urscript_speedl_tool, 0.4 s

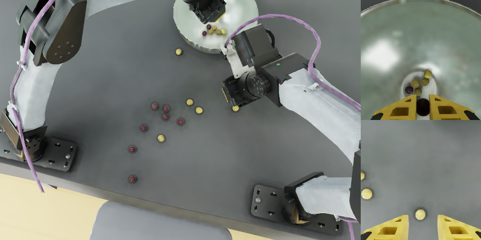R 135 780 365, -16 93 34, 90 0 43, 23. L 90 762 568, 48 84 24, 52 -5 -85, 7. Camera 858, 0 94 35, 100 0 0

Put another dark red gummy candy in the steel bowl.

speedl(in_tool([-0.040, 0.000, 0.051, 0.00, -0.24, 0.00]), a=5) # right
rq_move(189) # right
speedl(in_tool([-0.005, 0.017, 0.060, 0.05, -0.17, 0.00]), a=5) # left
rq_move(249) # left
